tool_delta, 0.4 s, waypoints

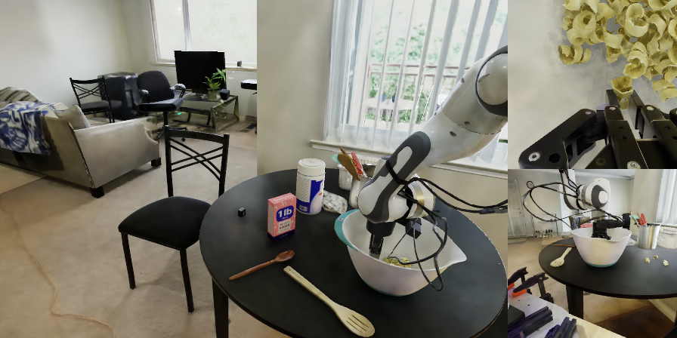R 365 662 762, -1 100 1, -38 0 -92, 15. Camera 701, 0 42 91, 100 0 0

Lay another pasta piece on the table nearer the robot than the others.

R508496376500501507501
